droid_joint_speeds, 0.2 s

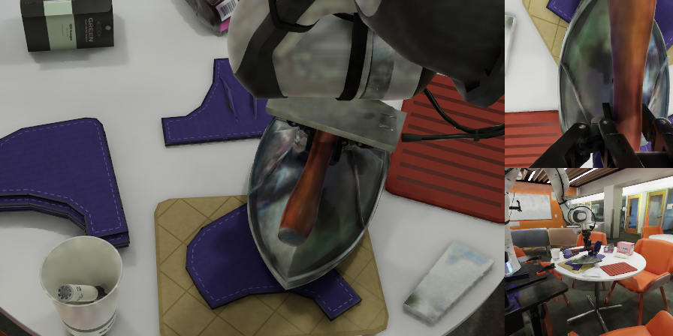R joints 8 31 -6 -122 6 156 19, 580 17 138, 4 -1 -100, 37 93 1, 31. Camera -14 191 871, 60 -9 -79, -5 -100 8

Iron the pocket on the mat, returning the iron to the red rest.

[-0.19, 0.15, -0.01, 0.28, 0.01, -0.12, -0.20, 1.00]
